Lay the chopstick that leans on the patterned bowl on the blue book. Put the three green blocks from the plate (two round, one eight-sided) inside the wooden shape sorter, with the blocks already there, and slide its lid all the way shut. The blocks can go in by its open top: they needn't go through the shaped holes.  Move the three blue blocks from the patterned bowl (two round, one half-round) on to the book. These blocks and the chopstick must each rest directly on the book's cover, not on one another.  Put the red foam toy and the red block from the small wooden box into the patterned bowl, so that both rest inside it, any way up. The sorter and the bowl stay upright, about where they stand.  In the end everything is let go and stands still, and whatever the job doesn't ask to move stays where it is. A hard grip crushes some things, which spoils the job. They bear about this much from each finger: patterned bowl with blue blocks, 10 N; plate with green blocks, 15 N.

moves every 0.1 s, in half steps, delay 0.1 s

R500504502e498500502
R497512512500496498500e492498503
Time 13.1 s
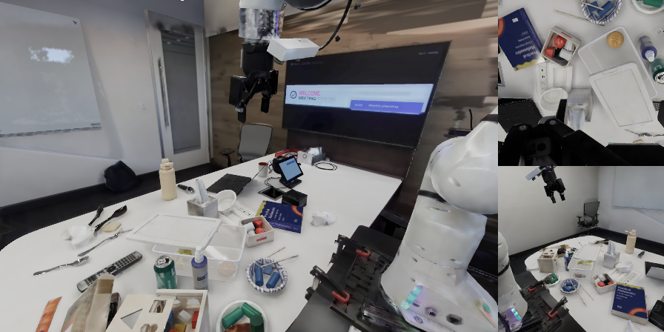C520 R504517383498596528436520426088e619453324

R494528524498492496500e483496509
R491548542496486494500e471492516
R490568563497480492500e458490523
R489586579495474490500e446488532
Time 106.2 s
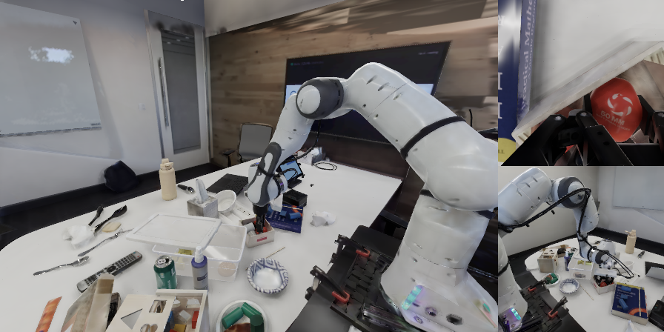C520 R521659452512599499481501402045e557502399

R500498498500500500460
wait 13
R505478492498500498490
R511460487496500498490
R511432487496504498490
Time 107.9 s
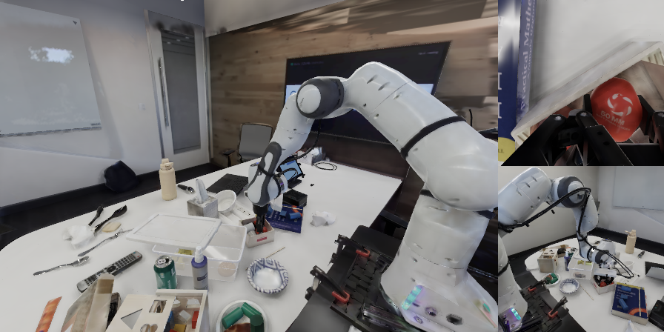C520 R521659452511599499481501402045e557501399

R511410489496506498490
R509400483496520500490
R508396474496534502490
R500418464499544508490
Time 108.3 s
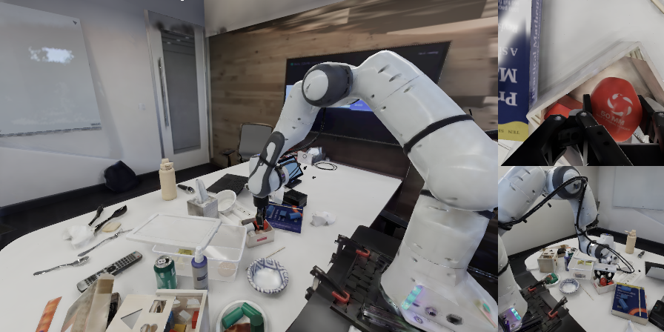C520 R521648452511599499477502403045e559493396

R491440457501548512490
R490464437503552512490
R491480423503554512490
R496494408503554512490
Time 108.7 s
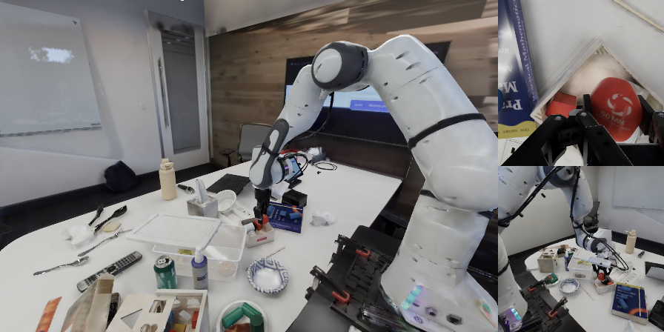C520 R520639446506600499455502411045e562484391

R501498402503554512490
R505502400501554510490
R505504400500554506490
R503500426500542504490
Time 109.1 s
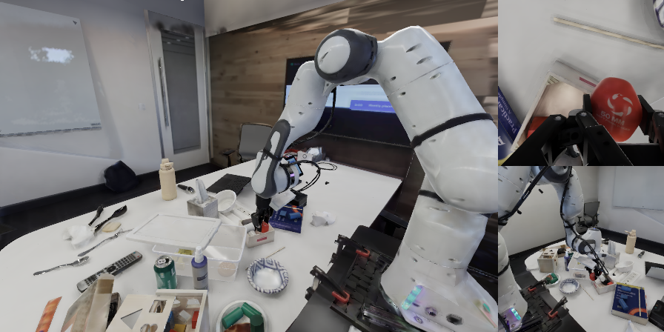C520 R520640430501600500431501428045e560480384

R499502428500540504490
R499506428500542504490
R500506438500538504490
R499510430498538502490
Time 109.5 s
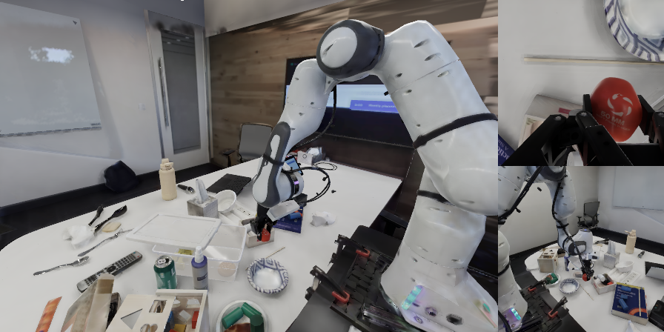C520 R520640420500600501419500441045e558478380

R497514422498542502490
R495512431498536502490
R495516425498538504490
R495518422500540504490
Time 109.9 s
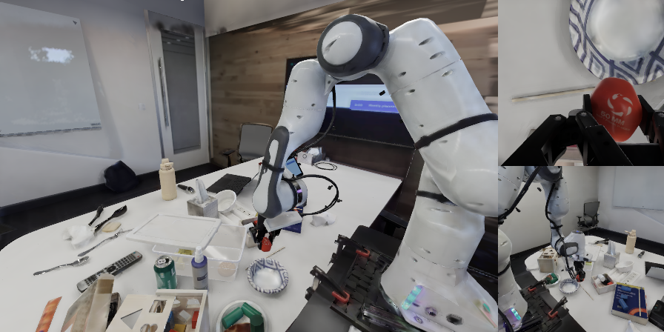C520 R520642408500600500410500456045e555478376

R497520430500538502490
R497524426498538502490
R495530420498540500490
R495530429498538500490
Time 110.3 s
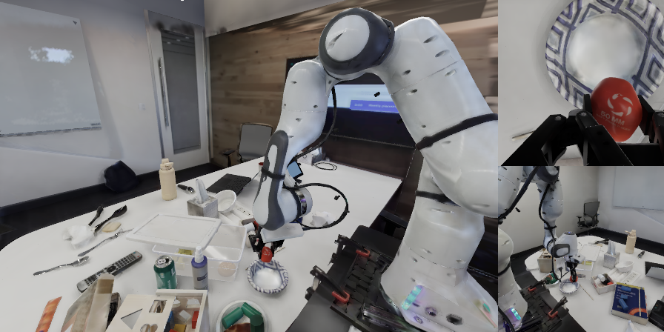C520 R520644397498600500404498473045e553478372

R496544438500534500490
R495552450500528500490
R497556460500524500490
R500558476498518500490
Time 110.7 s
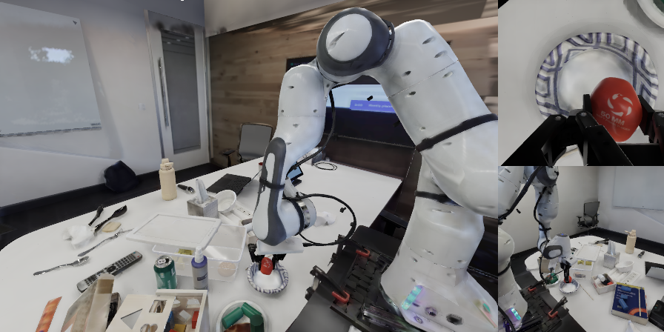C520 R520647387498600500401498488045e550480370

R497556490498512500490
R492554499498508500490
R488546505498508500490
R488542503498506500490
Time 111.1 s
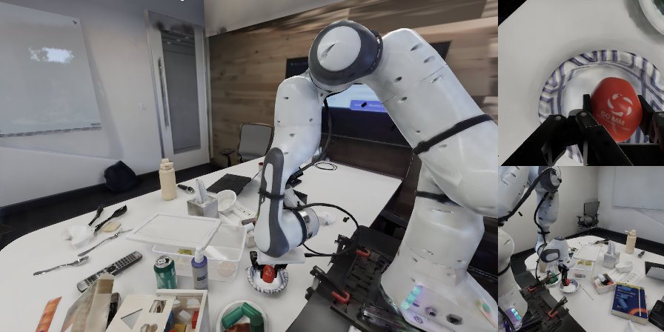C520 R522652384499600500400499491045e547485371

R490540499496506500490
R494540500496506500490
R496540498496506500490
R494538500
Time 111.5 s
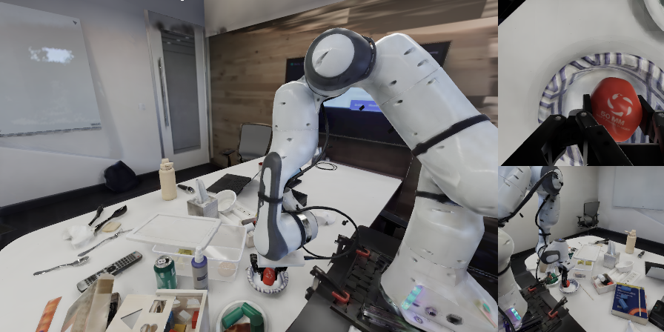C520 R523654384500600500400500492045e545487372

R492534499
R488528501
R486526501
R486522501
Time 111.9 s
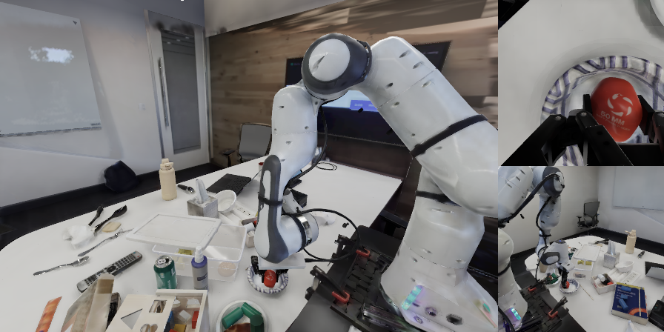C520 R524656383500600500400500493045e545489374

R486522501
R490520503
R494516504
R498510504
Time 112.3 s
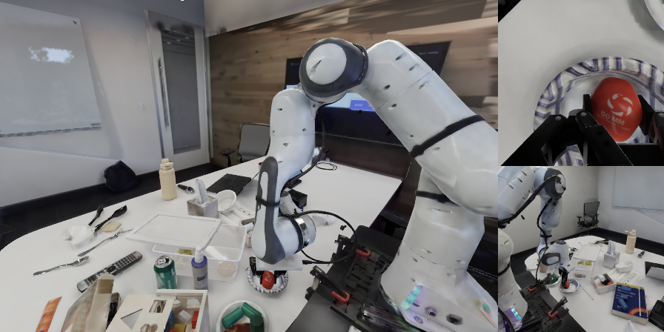C520 R522658383499600499400499495045e544491375

hold
hold
R500496498
R500494498
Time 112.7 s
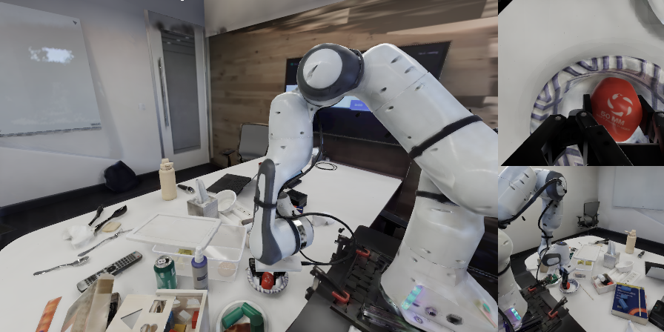C520 R522660384499600498400499495045e544492376

R502494498
R502494500
R502494500
R502494500
R502494500
R502494500
R502494500500498498514
R502494500500498498510
R504496500500500498510
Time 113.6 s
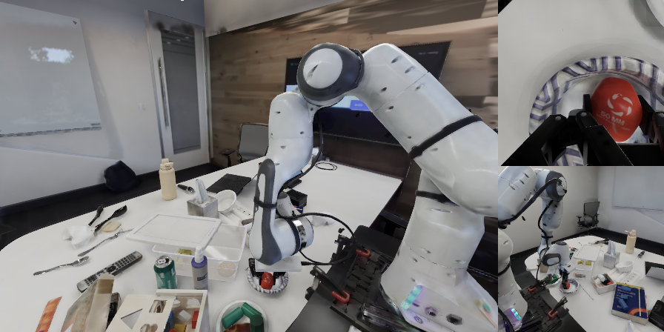C520 R521659384499600499400499494049e544492375

R504496500
R506498498
R506500498
R504500496
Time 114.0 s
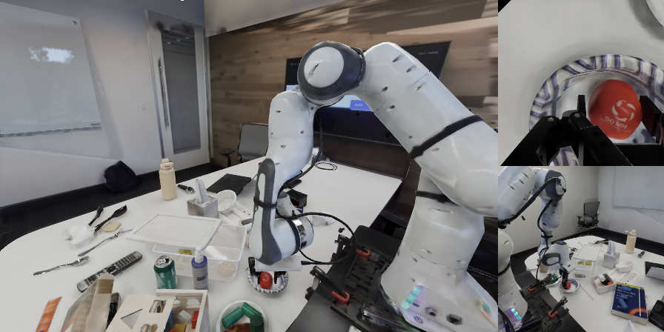C520 R521659384499600499400499494055e544492375

hold
hold
hold
hold
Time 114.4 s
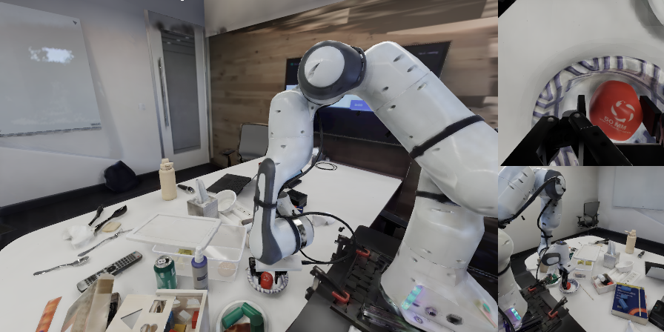C520 R522659384500600499400500494055e544491374

R506482496498500498500
R515462493
R509444515500512502500
R499432538500522506500
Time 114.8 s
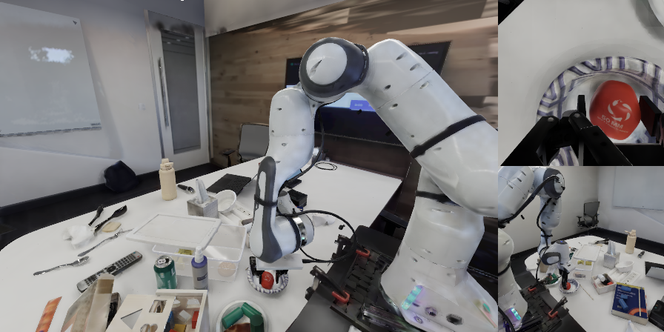C520 R523657383501600498400501494055e545489374

R488442565501532512500
R480456585503538518500
R485476573501532516500
R487486577503536516479
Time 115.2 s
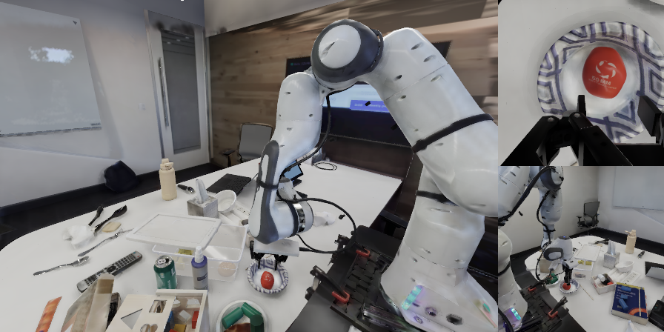C520 R522649392496600500400496509055e551483376

R482492583505540518479
R478496565505532516483
R475496572507536517493
R479498581507540517500
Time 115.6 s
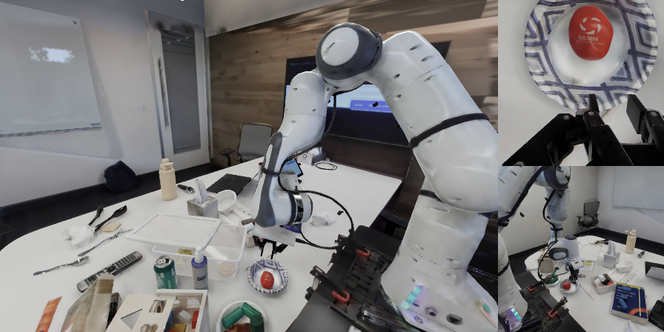C520 R522646404489599502404489527034e558482385

R478502565507532513500
R479504573507536515500
R480504583509542515500
R480508565507534513500
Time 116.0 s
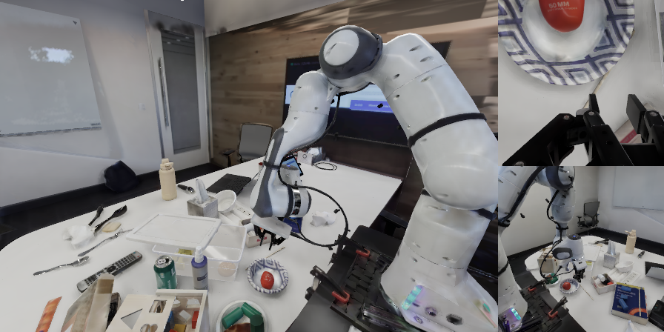C520 R521643413485599506410484541034e562482389

R481508575507538513500
R480506585509544515500
R479508569509534513500
R481508577509538513500
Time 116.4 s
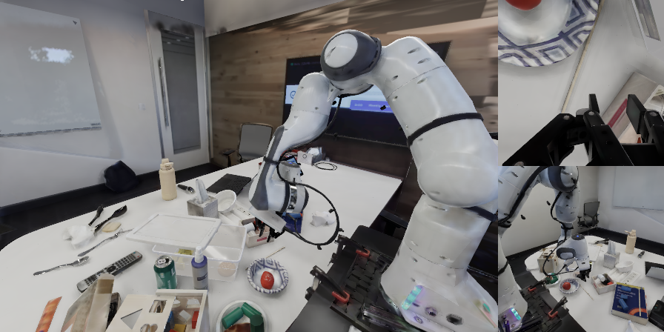C520 R520641424481597513422477558034e565483393

R484508585511544513500
R483510569509536511500
R483510577511538511500
R484508585513542513500
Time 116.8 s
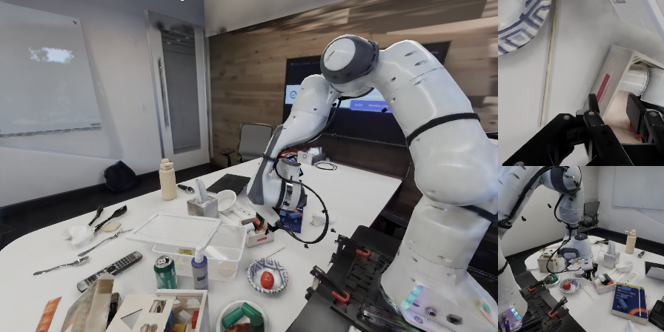C520 R520640433480596519434472569034e567485396

R485510569511534511500
R487512571511536509500e490540523
R489512569509536509500e483540517
R489510571512534507500
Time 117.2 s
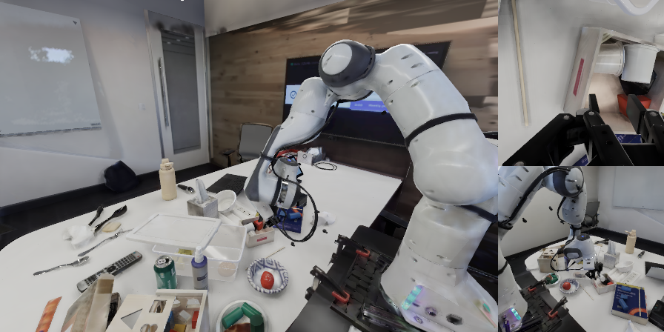C520 R519639441480595525446468577034e567487398

R490512559512526505500
R493514552512524503500
R495516546510522503500
R497516546510522501500
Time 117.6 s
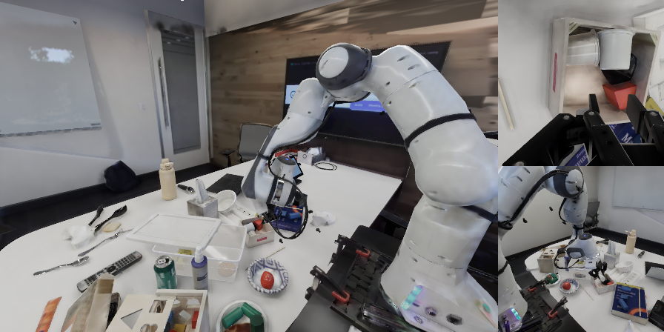C520 R518638448481593530457464583034e565488397

R499516544510520501500e470532498
R499516542510518501500
R498518536508516501500
R500520532506516500500
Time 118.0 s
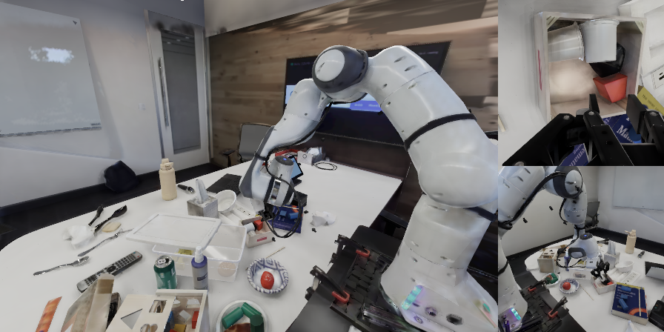C520 R518637452483592534464462585034e562489396

R504520532506518498500
R504520528506516498500e468528492
R499520522504510498500
R497522516502506500500
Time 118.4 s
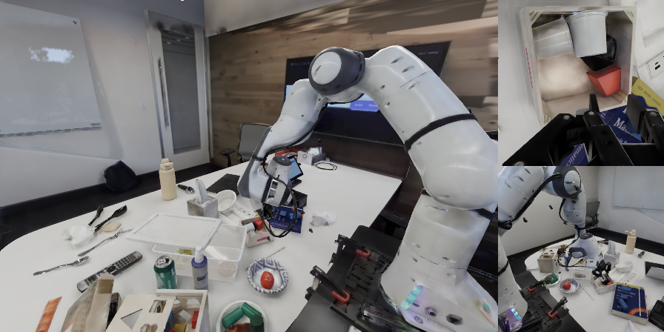C520 R519637455485592537470460587034e560490394

R497522512
R499522512
R499522514
R499520512
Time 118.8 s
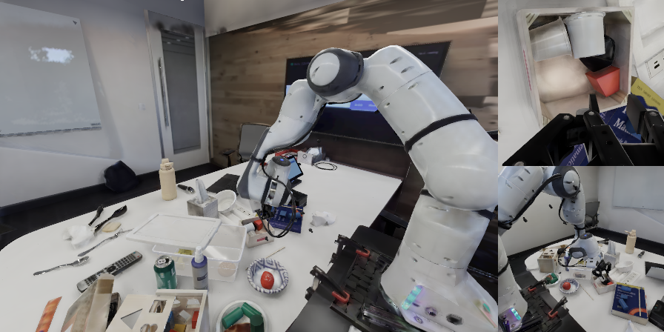C520 R519637455486592537471460587034e558490393

R499516510
R500508506
R500502504
R500496504
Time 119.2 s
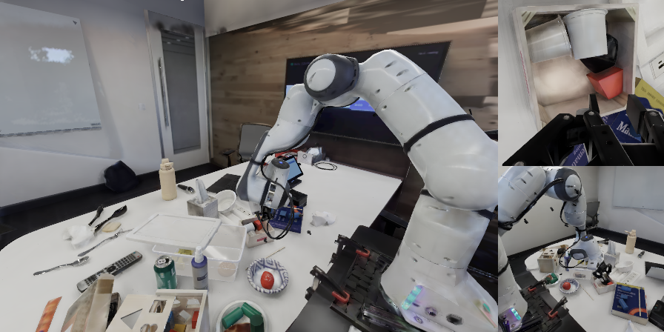C520 R519640456486592537472460587034e558493395

R500494502
R500494500
R500494498
R500496496
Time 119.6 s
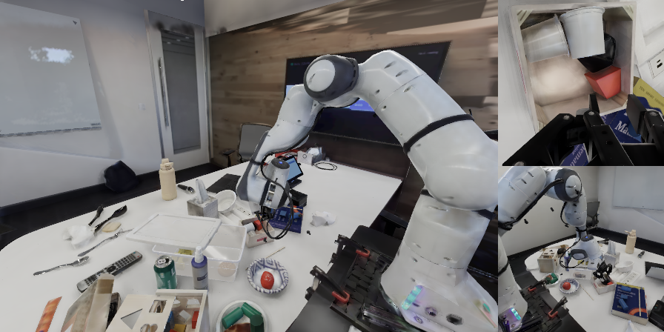C520 R519640457486592538472460587034e558493395

R498496496
R500498494
R502498496
R502498496
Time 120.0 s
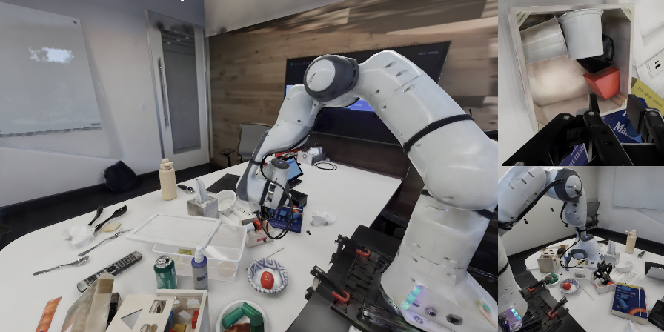C520 R518640457486591538472459587034e558493395

R504498496
R504498496
R502498496
hold
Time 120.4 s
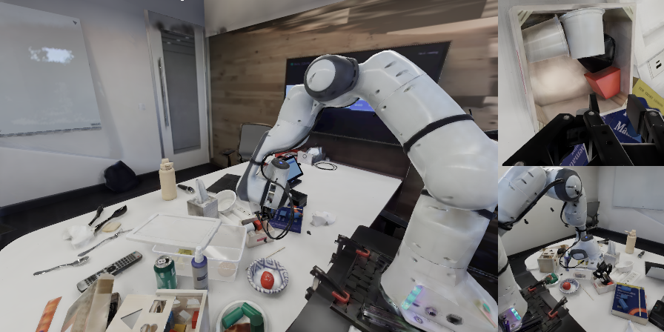C520 R519640457486591538472460587034e558493395

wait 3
R502510500496496498500
R506522498490492495500
R506542506488486493500
R503556516486482493500
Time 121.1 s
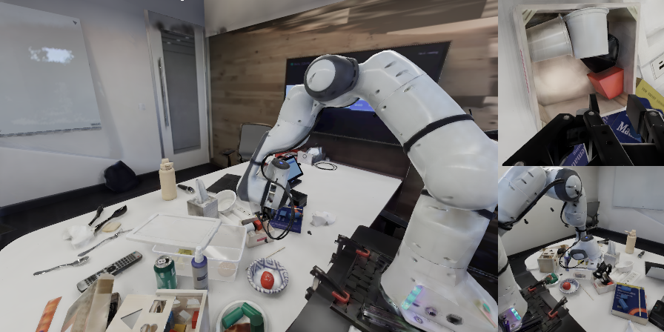C520 R520641456486592536470461587034e558493395

R497550520490484495500
R488552527494488498500
R484552527496492498500
R484548525498494498500
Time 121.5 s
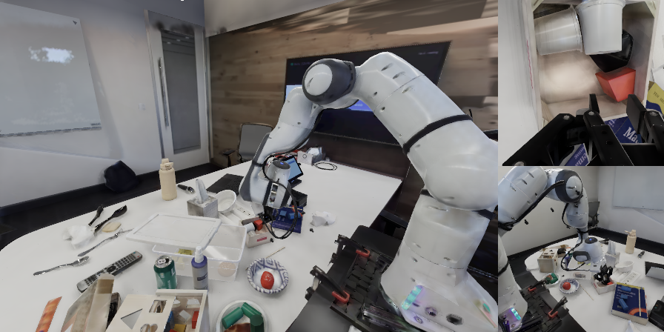C520 R520646457486594531465466587034e557496396

R484546527
R484542527500494500500
R482540527e489544515
R484534523
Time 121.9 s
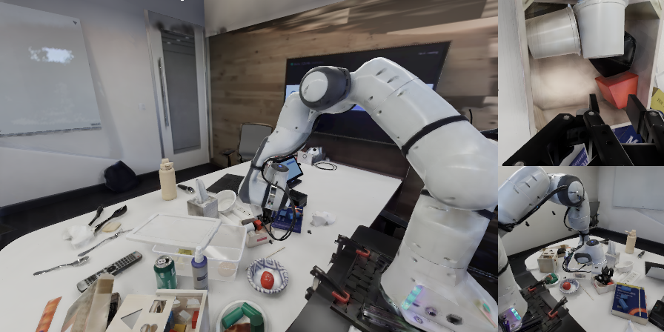C520 R519649459486594531464466587034e557499397

R487534521
R487534519
R489538519500498500500
R489536517
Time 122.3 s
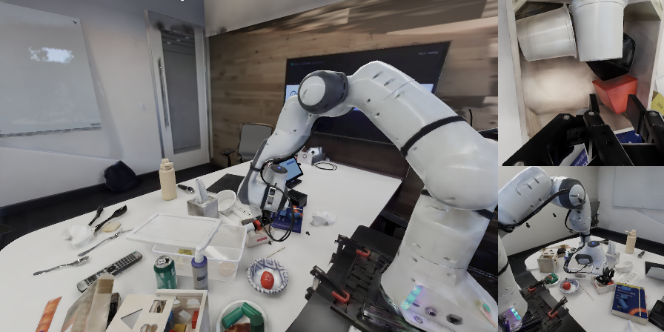C520 R519651460486594531464466587034e556501398

R491532515
R491526513
R491522513
R493520514
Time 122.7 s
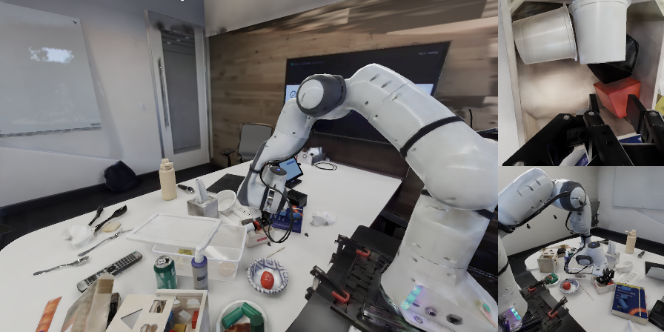C520 R518653461486594531464466587034e556503399

R493518514
R495518512
R497514508
R498510504
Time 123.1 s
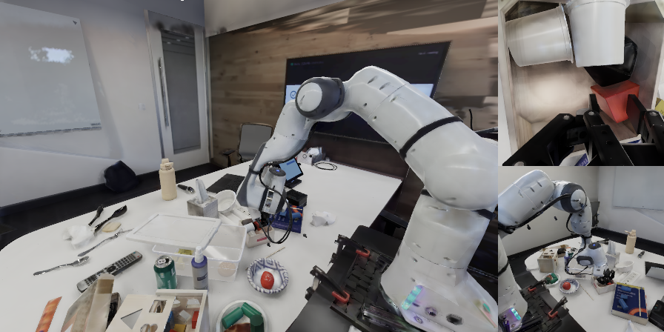C520 R517654462485594531463465586034e555504399

R500504500
R502504498
R504504496
R504504496
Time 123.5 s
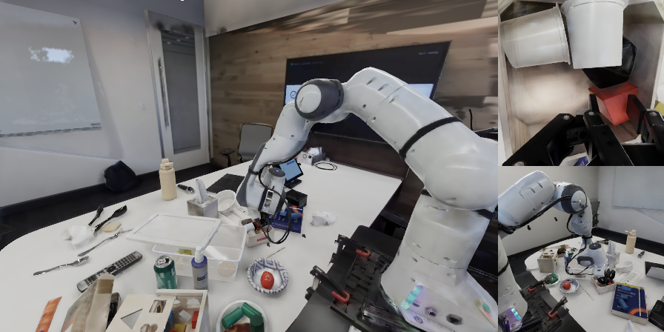C520 R517655463485594532463465586034e555505400

R504504496
R504504496
R504504496
R502504496
R502504496
R502504494
R507504488502500500500
R511502481504500502500
R518502471
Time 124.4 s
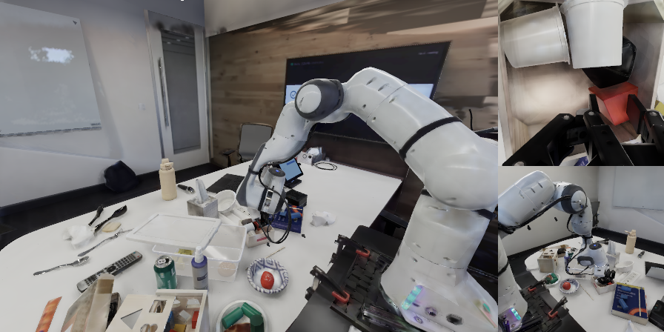C520 R517655463485594532463465586034e556505401

R525502464
R529502454
R532502448
R532502444
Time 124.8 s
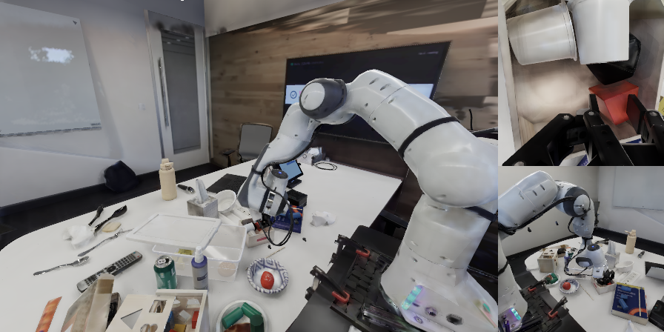C520 R519655461484593533464463586034e560506404

R530502440
R532502438e518486507
R532502438e514484503
R530490440492500497500
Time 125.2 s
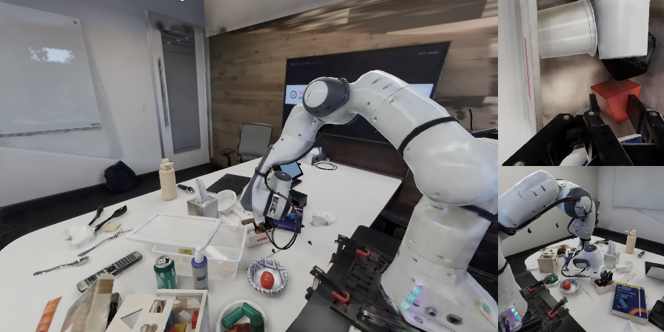C520 R521655458484592534463462585034e562505405

R532478442488500493500
R519468461488500493500
R505456482490502495500
R496446494487498491500
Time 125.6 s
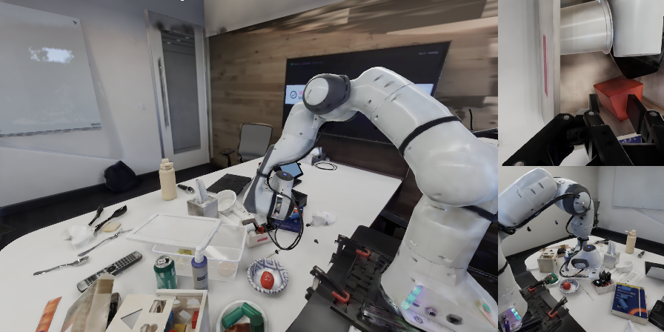C520 R523654454485594531462466586034e561503403

R490438503483492489500
R485428509477486484520
R481424509471482482520
R485430509471482480516
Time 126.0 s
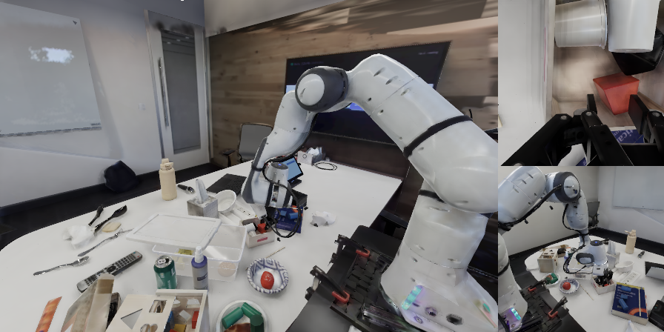C520 R523651456490598519454479586043e552497391

R491440511473484480505
R501458512479488481500
R509470513483492483500
R511482509491496487500
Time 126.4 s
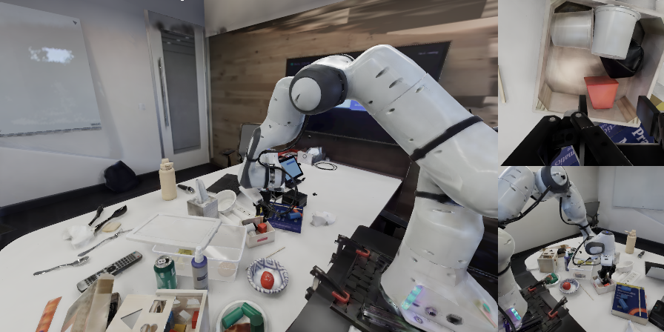C520 R519643458497600505444495583053e546493381

R510490505497500492500
R508496499500502494500
R508500497500504494500
R508498497500504494500
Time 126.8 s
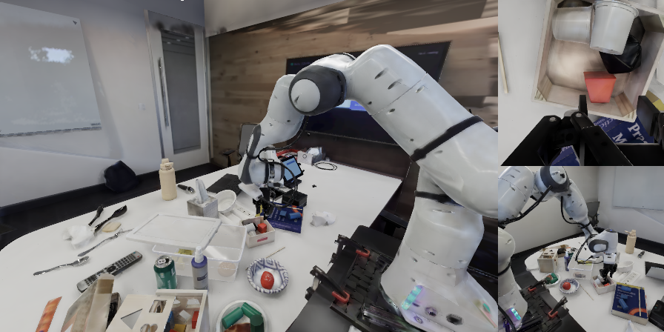C520 R520641459499600501442499582053e546493381

R508496497500504494500
R506494498
R504496498
R502496498
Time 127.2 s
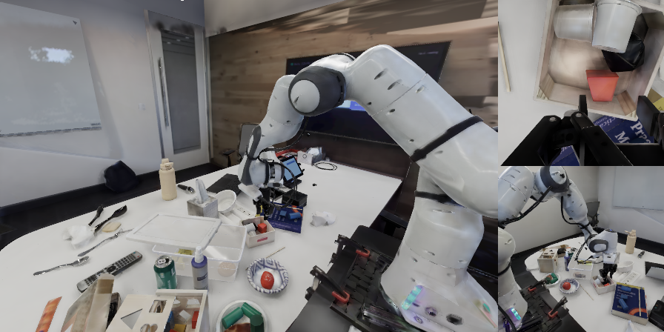C520 R520641459502600501443500582053e546493381

R502498498
R502498498
R502498498
R502498496
